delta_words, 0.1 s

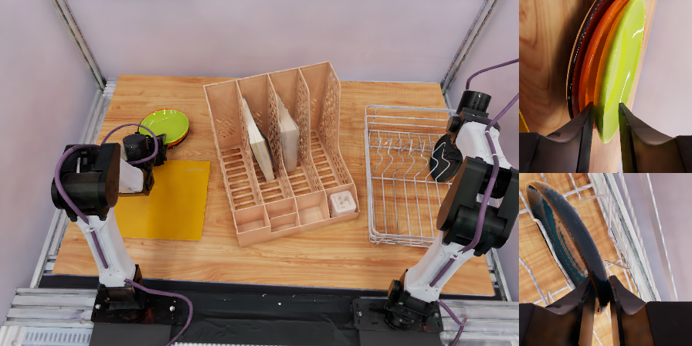R 513 839 556, 46 80 39, 86 -29 -43, 14. L -305 911 672, -14 48 87, -3 -88 48, 19. Camera 953, -1 85 52, 100 2 0

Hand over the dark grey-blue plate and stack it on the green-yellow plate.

R left 1 up 2 near 1 close 14 L right 6 up 37 near 34 tipnear 1 open 1
